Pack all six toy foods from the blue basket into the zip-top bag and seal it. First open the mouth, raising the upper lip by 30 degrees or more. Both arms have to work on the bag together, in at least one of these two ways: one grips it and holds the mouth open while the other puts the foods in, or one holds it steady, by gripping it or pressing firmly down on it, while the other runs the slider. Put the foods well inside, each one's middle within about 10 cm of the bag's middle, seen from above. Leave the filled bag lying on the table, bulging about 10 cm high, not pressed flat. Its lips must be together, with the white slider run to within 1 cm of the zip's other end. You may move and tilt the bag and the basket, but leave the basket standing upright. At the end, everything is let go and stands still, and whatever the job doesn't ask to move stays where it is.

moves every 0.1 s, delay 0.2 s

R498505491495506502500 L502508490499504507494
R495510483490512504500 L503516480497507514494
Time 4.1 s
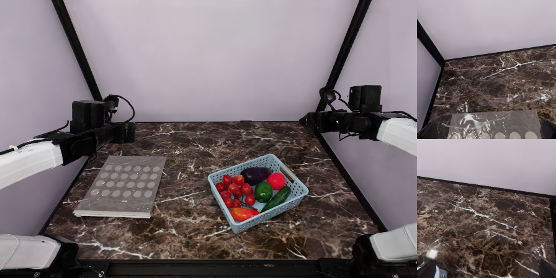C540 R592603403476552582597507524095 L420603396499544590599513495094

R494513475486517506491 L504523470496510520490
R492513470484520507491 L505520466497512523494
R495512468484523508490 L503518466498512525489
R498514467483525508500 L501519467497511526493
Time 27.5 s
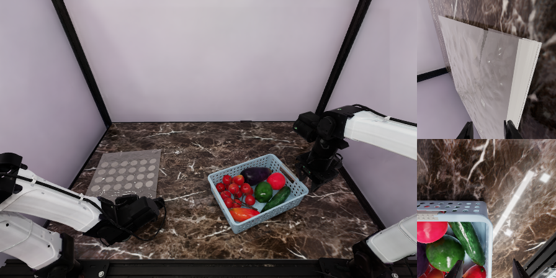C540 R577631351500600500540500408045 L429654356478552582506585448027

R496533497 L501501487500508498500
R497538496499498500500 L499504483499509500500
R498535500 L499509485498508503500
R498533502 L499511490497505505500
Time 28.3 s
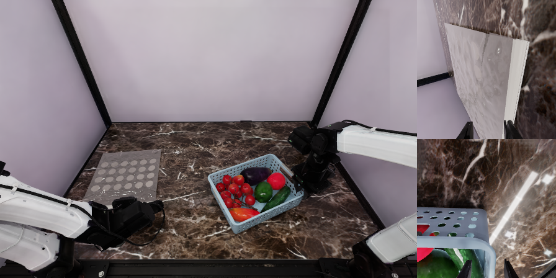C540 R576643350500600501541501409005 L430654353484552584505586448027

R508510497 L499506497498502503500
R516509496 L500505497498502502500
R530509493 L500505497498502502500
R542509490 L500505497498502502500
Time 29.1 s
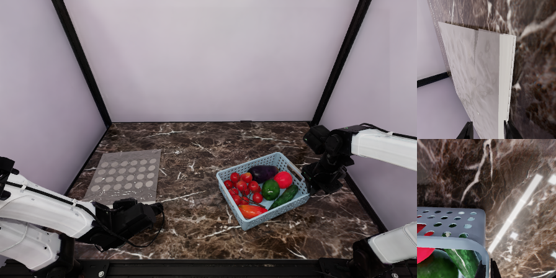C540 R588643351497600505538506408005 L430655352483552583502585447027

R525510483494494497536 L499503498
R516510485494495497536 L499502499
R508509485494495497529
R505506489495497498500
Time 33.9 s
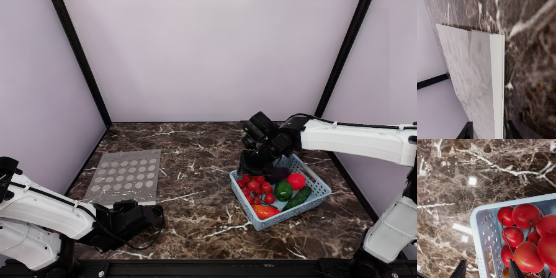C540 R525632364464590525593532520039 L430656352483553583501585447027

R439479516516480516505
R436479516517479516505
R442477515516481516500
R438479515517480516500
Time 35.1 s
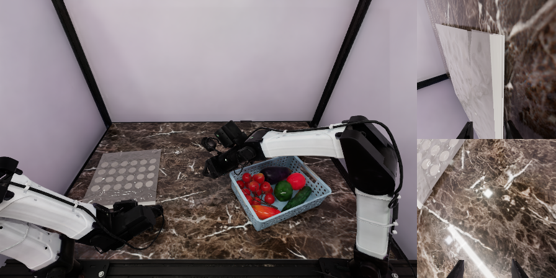C540 R493641374441577525566528569046 L430656352483553583501585447027

R439476509516478517500
R439477507517477517500
R443474506515479516500
R440476506516478516500
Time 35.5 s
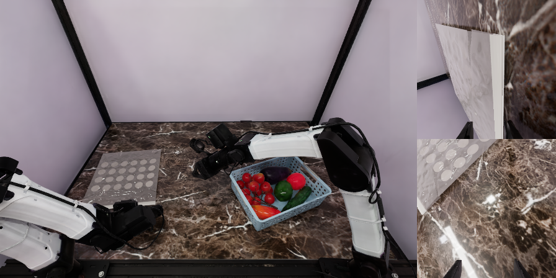C540 R482644378434572522553524582047 L430656352483553583501585447027

R439477505516476516500
R444474504515479516500
R445477502515478516506
R449477499514479515506
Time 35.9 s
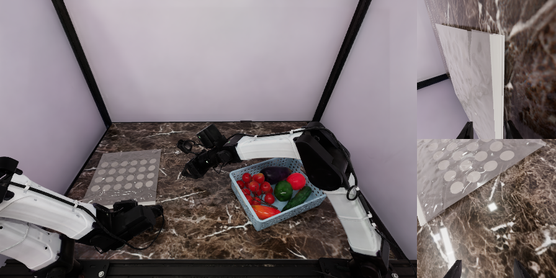C540 R471647381428567518538517591048 L430656352483553583501585447027

R447475500514479516500
R457474498511483514500
R462475495510484513500
R465474494509486512500
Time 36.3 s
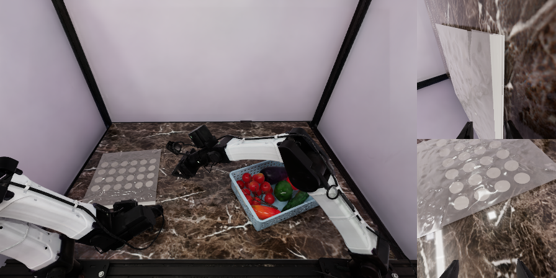C540 R463649384423562513525510596053 L430656352483553583501585447027

R465474495508486512500
R468477493507487511500
R472480491505488510500
R474481490505488509500
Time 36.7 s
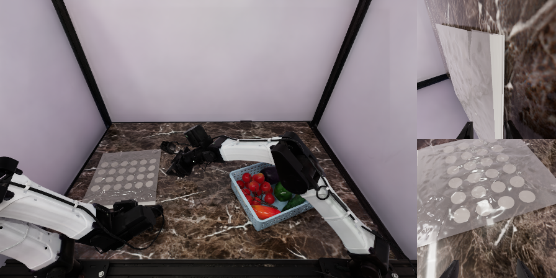C540 R457648385420559511517505598053 L430656352483553583501585447027

R474479491505489509500
R474478491505489510500
R476478490504490509500
R479478489503491509500
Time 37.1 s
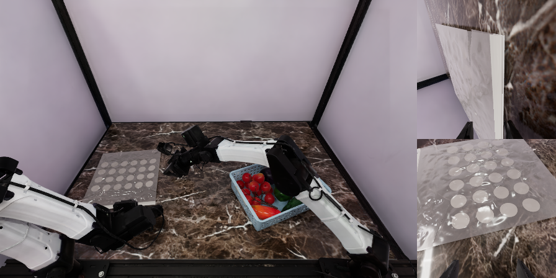C540 R455649386419558509513502599053 L430656352483553583501585447027

R481477489502492509500
R483476488502493509500
R483476489502493509500
R483475490502494509500
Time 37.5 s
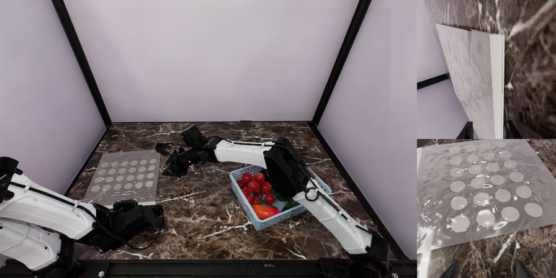C540 R454650386419558508511502599053 L430656352483553583501585447027

R483475490502494509500
R485477491502494508500
R488483494502496507500
R493489498501498504500
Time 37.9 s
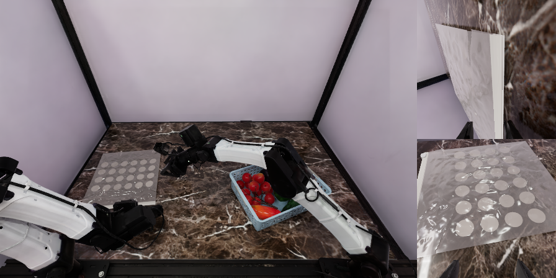C540 R451646384416555505507502600053 L430656352483553583501585447027

R498497502
R500500503
R501502503
R502502503
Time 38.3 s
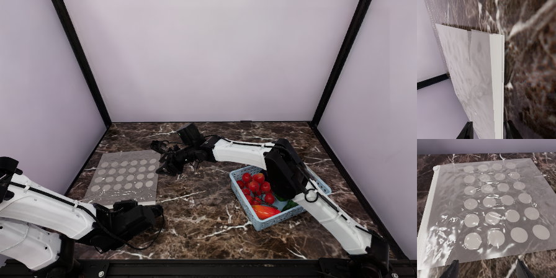C540 R449643383414551503504501600053 L430656352483553583501585447027

R502501503
R502500503
R502500503
R502500502
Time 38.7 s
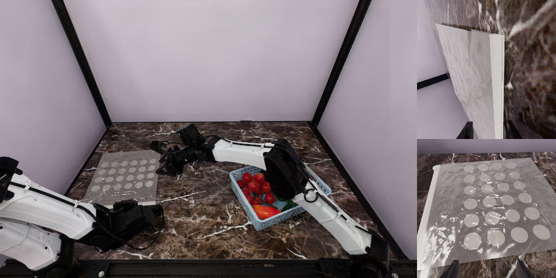C540 R449643383414551503504501600053 L430656352483553583501585447027

R502501502
R502501502
R502501502
hold
R497508499500498500500
R492516496500495501500
R488522494500493501500
R487529491500491501500
R491527491499491500500
R493523489499492500500
R496516490500493500500
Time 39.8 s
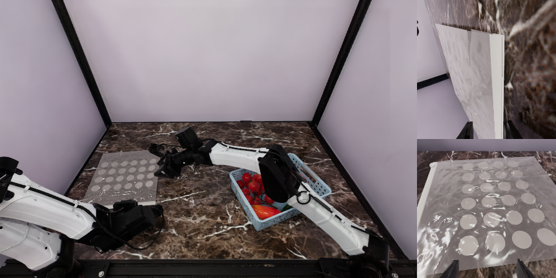C540 R445652383413550500500501600053 L430656352483553583501585447027

R498513491500494501500
R498512492500495501500
R498513493500496501500
R498515494501497501500
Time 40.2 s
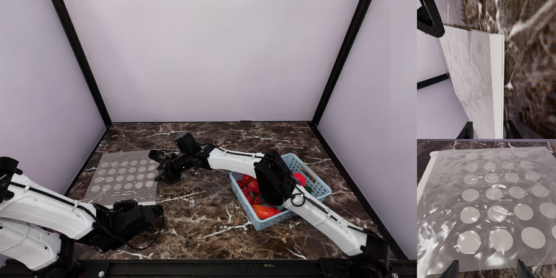C540 R445656382414551497498501600053 L430656352483553583501585447027

R498515494501497501500
R499515494501497501500
R500517494500497501500
R501521493500497500500
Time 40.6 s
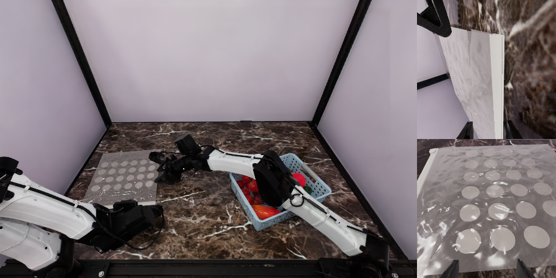C540 R445657383413549498497500600053 L430656352483553583501585447027

R502524493499497499500
R502524492499497499500
R502520492499497499500
R503518493499497499500
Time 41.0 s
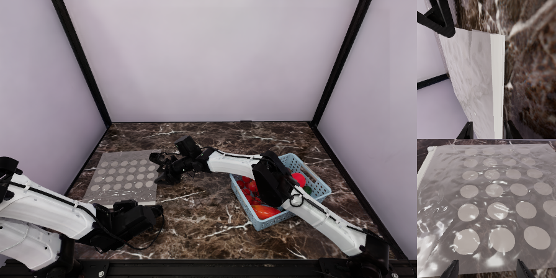C540 R444659383412548498497500600053 L430656352483553583501585447027

R503518493499497498500
R503518492499497498500
R503518492498497498500
R503517493498498498500
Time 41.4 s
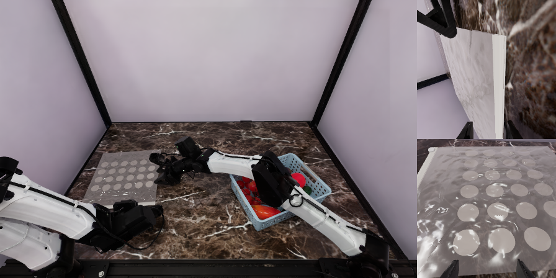C540 R444659383412548497497499600053 L430656352483553583501585447027

R503514494498498498500
R504514495498499497500
R504514495498499496500
R504514495498500496500
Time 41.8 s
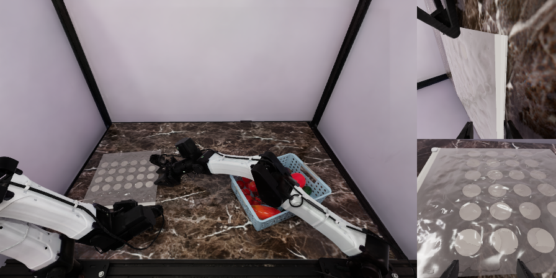C540 R444660382411546496495498600053 L430656352483553583501585447027

R504513495498500496500
R504513496498500496500
R504513496497500495500
R504513496497501495500
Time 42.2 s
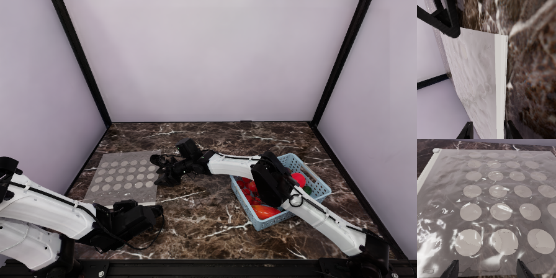C540 R444660382411545496494498600053 L430656352483553583501585447027

R504513496497501495500
R504513496497501495500 L499501500495497501500
R504513496497501495500 L499502501490493501500
R504513496497501495500 L500503501485490501500
R504513496497501495500 L502503502483488499500
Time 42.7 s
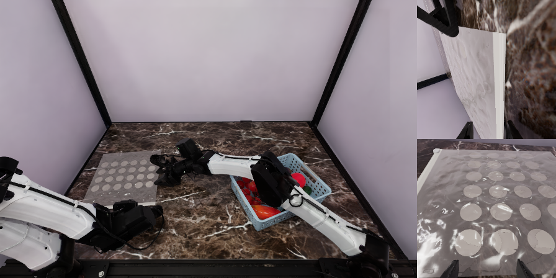C540 R444660382411545496494498600053 L429656351481555582498583444027

R504513496497501495500 L498504500487490499500
R504513496497501495500 L496504497491493499500
R504513496497501495500 L496505497494495499500
R504513496497501495500 L498505500496496499500
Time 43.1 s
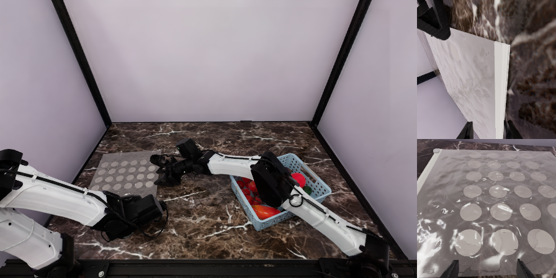C540 R444660382411545496494498600053 L430657352474564572502575434027

R504513496497501495500 L501504503497495499500
R504513496497501495500 L502504505498495500500
R504513496497501495500 L503501507499495498500
R504513496497501495500 L502501507500495497500
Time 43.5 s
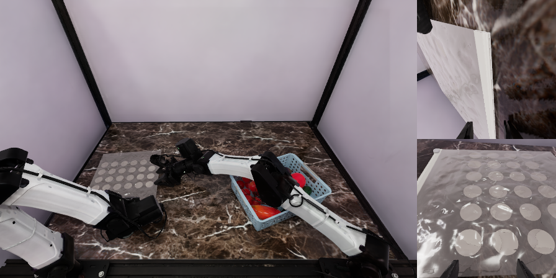C540 R444660382411545496494498600053 L429658351471565570500573432027

R504513496497501495500 L501501507500494496500
R504513496497501495500 L502501508500494496500
R504513496497501495500 L502501508499494496500
R504513496497501495500 L502501508499494496500
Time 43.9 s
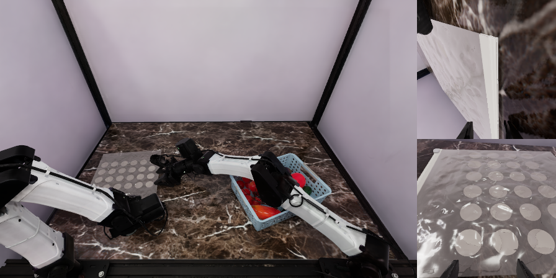C540 R444660382411545496494498600053 L429658353468565569501573432027

R504513496497501495500 L502501506499495496500
R504513496497501495500 L502501505500496496500
R504513496497501495500 L502501505500496495500
R504513496497501495500 L502501505500496495500
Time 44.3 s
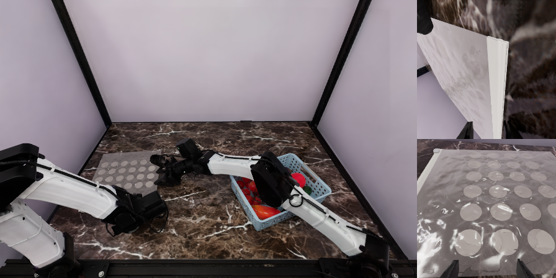C540 R444660382411545496494498600053 L429658354467565568502573431027

R504513496497501495500 L503501505500496495500
R504513496497501495500 L503501505500496495500
R504513496497501495500 L503501505500496495500
R504513496497501495500 L503501505500496495500
R504513496497501495500 L503501505500496495500
R504513496497501495500 L503501505500496495500
R504513496497501495500 L503501505500496495500
R504513496497501495500 L503501505500496495500
R504513496497501495500 L502500505501496495500
R504513496497501495500 L502499506501495494500
R504513496497501495500 L502499506501495494500
R504513496497501495500 L502499506501495494500
R504513496497501495500 L503499506501496494500
R504513496497501495500 L503499505501496495500
R504513496497501495500 L503499505501496495500
R504513496497501495500 L503499505501496495500
R504513496497501495500 L503499505501496495500
R504513496497501495500 L503499505501496495500
R504513496497500495500 L503499505501496495500
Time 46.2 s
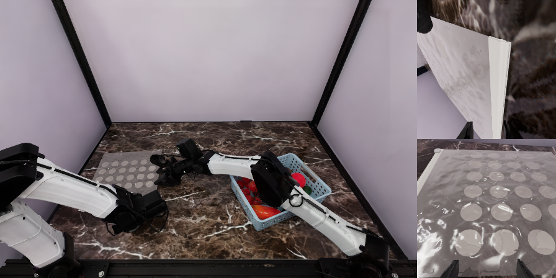C540 R444660382411545496494498600053 L428659354466566568503572431027

R504513496497501495500 L503499505501497495500
R504513496497501495500 L503499505502497495500
R504512496498501495500 L503499505502497496500
R504513495497501495500 L503499505502497496500
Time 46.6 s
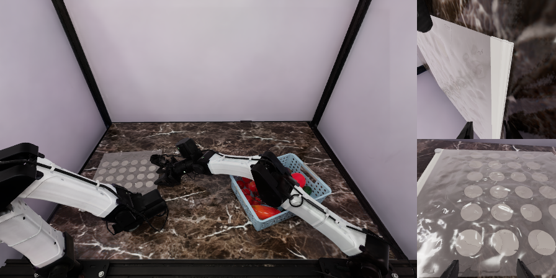C540 R444660382411545496494498600053 L428659354467566567504572431027

R504513496497501495500 L503498505502497495500
R504513495497500495500 L503497505502497494500
R504513496497501495500 L503496505503497494500
R504512496497501495500 L503495505503497493500
R504513495497501495500 L503494506503497493500
R504513495497500495500 L503493506504497493500
R504513496497501495500 L503491506504497493500
R504513496497501495500 L503490506505497493500
R504513496497501495500 L503490506505497493500
R504512496497501495500 L503490506506497494500
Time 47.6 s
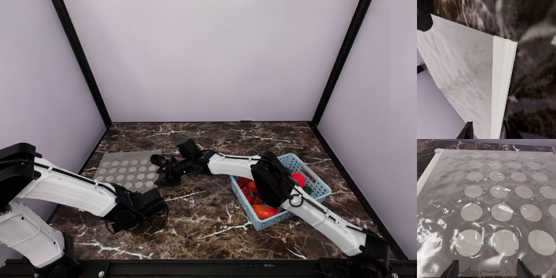C540 R444660382411545496494498600053 L428658354467568566506571430027

R504513495497501495500 L503491506506498495500
R504513495497501495500 L503492506506498495500
R504513496497501495500 L503492506506498495500
R504513496497501495500 L503492506505498495500
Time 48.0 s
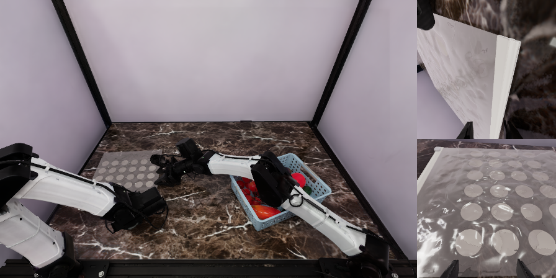C540 R444660382411545496494498600053 L428658354468568566507571430027

R504513495497501494500 L503493506505498496500
R504513496497501494500 L501496504503499499500
R504513496497501495500
R503511496498501495500 L497501499
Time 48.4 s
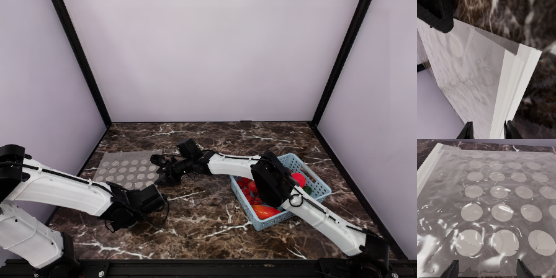C540 R444660382411545496494498600053 L430656356471566569513575435027

R503512496498501495500 L497502498
R503512496498501495500 L498502498
R503512496498501495500 L498503498
R503511496498501495500 L498502498
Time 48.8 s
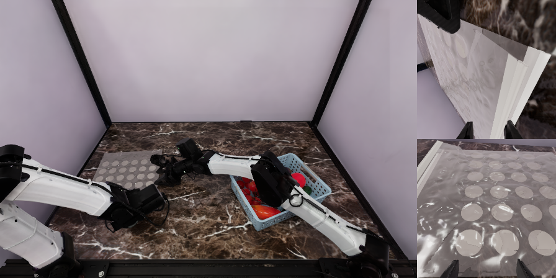C540 R444660382411545496494498600053 L430656356470565570513575435027

R503512496498501495500 L498502498
R503511496498501495500 L499501498
R503511496498501495500 L500501499
R503512496498501495500
R503511496498501495500
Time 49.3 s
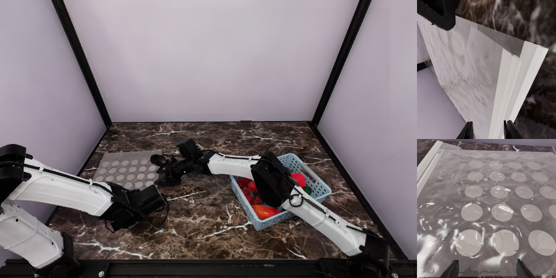C540 R444660382411545496494498600053 L429656356469566569511574434027

R503512496498501495500
R503511496498501495500
R503511496498501495500
R503512496498501495500
R503511496498501495500
R503512496498501495500
R503512496498501495500 L501502500
R503511496498501495500 L501504499499501501500
R503512496498501495500 L501504499
R503511496498501495500 L501503499
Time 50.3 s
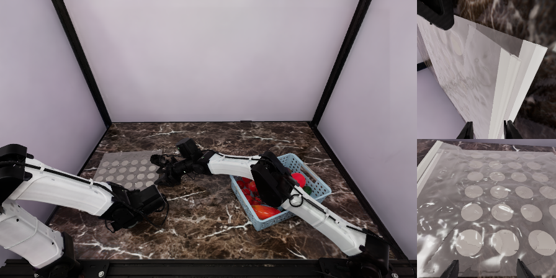C540 R444660382411545496494498600053 L429656356468566568511574434027

R503511496498501495500 L501501502500499500500
R503512496498501495500 L501500505
R503511496498501495500 L500500506500497500500
R503511496498501495500 L500500507500497499500
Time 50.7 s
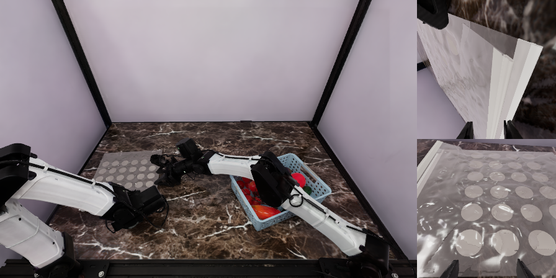C540 R444660382411545496494498600053 L429657356468566568510574433027

R503511496498501495500 L498498509501496498500
R503511496498501495500 L496496510501495498500
R503511496498501495500 L497495511502495497500
R503512496498501495500 L499494511502495497500
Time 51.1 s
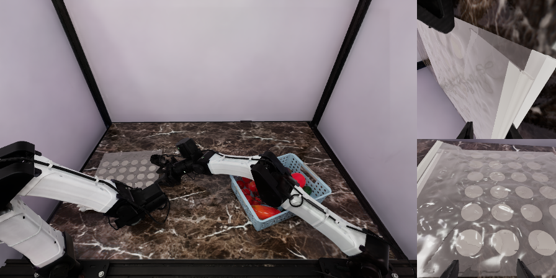C540 R444660382411545496494498600053 L429657358466566567513574434027

R503512496498501495500 L499496508501497498500
R503511496498501495500 L499498505
R503511496498501495500 L499500502
R503512496498501495500
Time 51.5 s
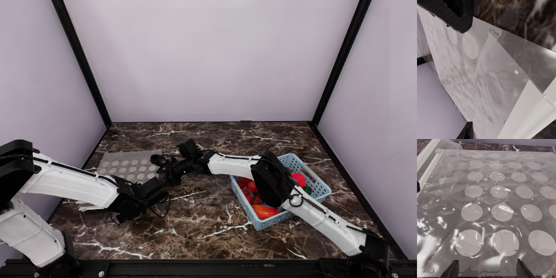C540 R444660382411545496494498600053 L429655360465565567517575436027

R503511496498501495500
R503512496498501495500
R503511496498501495500
R503511496498501495500
R503511496498501495500
R503511496498501495500
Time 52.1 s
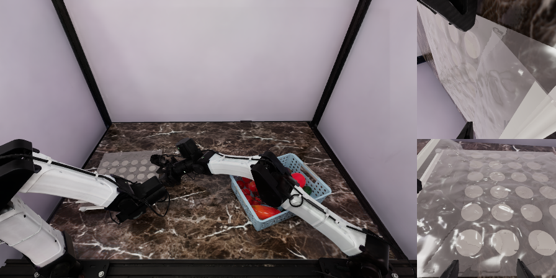C540 R444660382411545496494498600053 L428655361464565567517575436027

R507497496498501495500 L501497500498502501500
R511483497498501495500 L501493500497505504500
R513474497498501495500 L501491500496506505500
R520464498497504495495 L500490499495507506474
R526454501497507496495 L499488500495506505474
R527441506499509499500 L499487500495506504486
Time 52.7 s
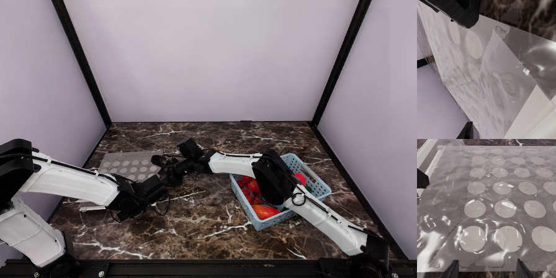C540 R448661380414551493494502600052 L429654361464565567511574433015

R529432512499513501490 L499495495494504501500
R515433518502512505490 L499497495495503501500
R516425522503514508493 L500497496497502500500
R505426525506512511500 L500497497
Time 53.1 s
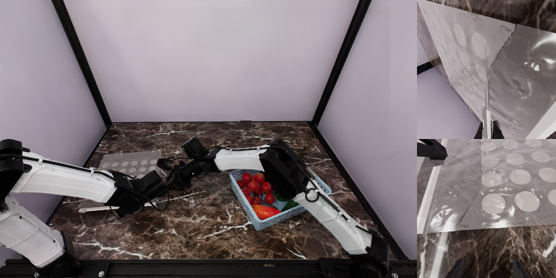C540 R459660374421561492499511599040 L428651362464565567505573431001

R501430523506510512500 L500497497
R491428525509507514500 L500497497
R488431524509506514500 L500498498
R488433523510505514500
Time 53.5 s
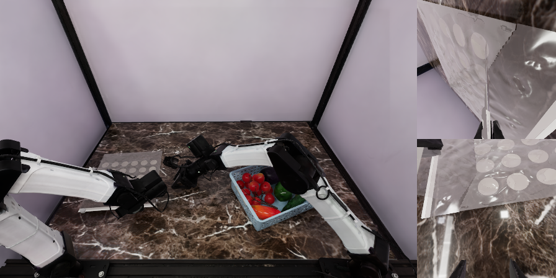C540 R463658374423563495505514599039 L428651362465566566505572430001

R488433523510505514500
R500426522508508513500 L500500500
R502431519507508512500
R515439513504510508491
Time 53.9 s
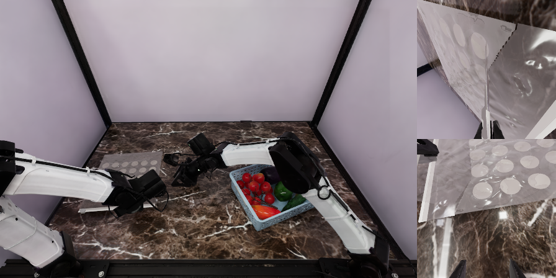C540 R463652377421561499508512599039 L428650361465567566505571430001

R525456508501511503491 L500499500
R534472503497513499493
R526482504497510499500
R529482506496512499500 L504498504
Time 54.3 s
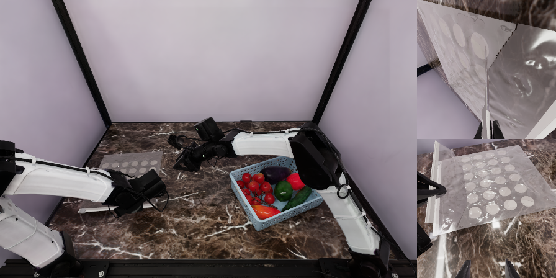C540 R471635380418557509519511598030 L428650361465567566505571430001

R532482506494514500500 L507498509
R538485503492515499500 L510498512500499500500
R541481505492516499500 L511500514500498501500
R541479507492517500500 L511504514499498502500
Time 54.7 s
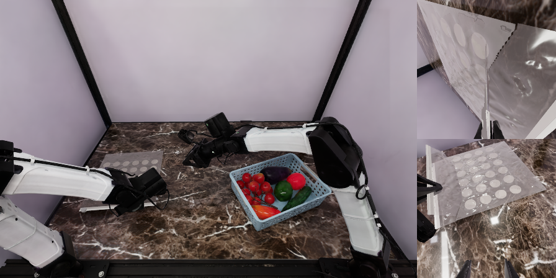C540 R481631381421559516531517593030 L431648364466567566507572431001

R541483506492516500500 L510504513499498502500
R543488505491517499500 L510504515499497502500
R544490505490517498500 L512504517499497502500
R542492504490516498500 L513504518499497502500
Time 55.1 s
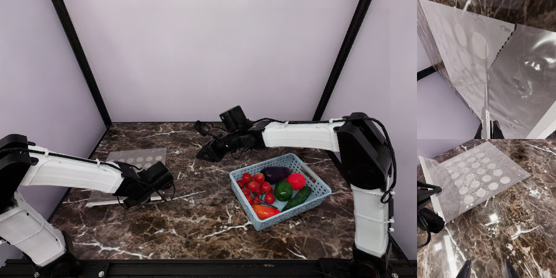C540 R492625383423560523544523587030 L434648368465567566507572431001

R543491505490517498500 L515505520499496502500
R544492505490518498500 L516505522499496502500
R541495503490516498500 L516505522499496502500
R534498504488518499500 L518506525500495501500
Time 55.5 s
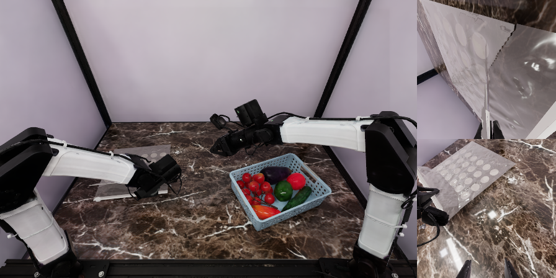C540 R505621385428563530558529576030 L440647375463567564508571430001

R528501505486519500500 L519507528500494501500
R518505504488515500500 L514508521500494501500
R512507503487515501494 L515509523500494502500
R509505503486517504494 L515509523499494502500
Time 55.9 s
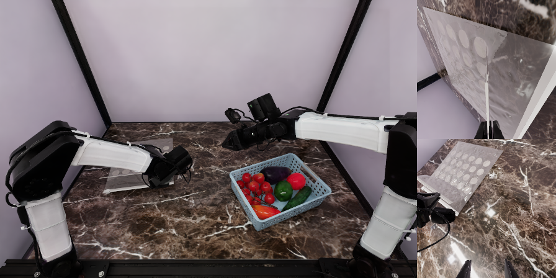C540 R515618387434566536571538560029 L448647384462567563511571431001

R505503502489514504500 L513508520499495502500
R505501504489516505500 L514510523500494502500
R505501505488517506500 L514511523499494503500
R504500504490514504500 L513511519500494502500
